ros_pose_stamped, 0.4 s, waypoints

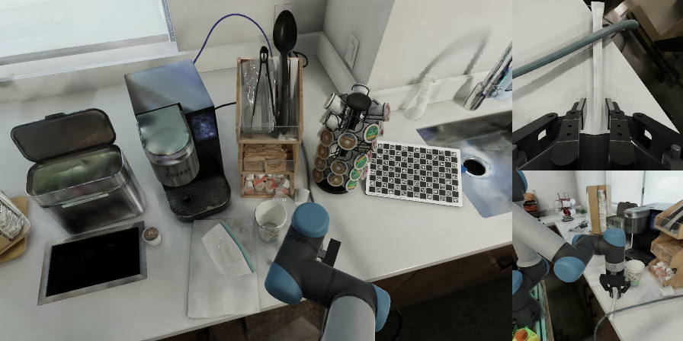R 415 -189 31, -1 0 -100, -77 64 1, 23. Camera 142 -1 912, 57 -15 -80, -27 -96 -1
pose: {position: {x: 0.4154, y: -0.1890, z: 0.0309}, orientation: {x: 0.424, y: -0.905, z: -0.002, w: 0.002}}
gripper: {position: 0.0232}

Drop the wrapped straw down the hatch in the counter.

pose: {position: {x: 0.4146, y: -0.1874, z: 0.0169}, orientation: {x: 0.425, y: -0.905, z: -0.004, w: 0.003}}
gripper: {position: 0.0234}
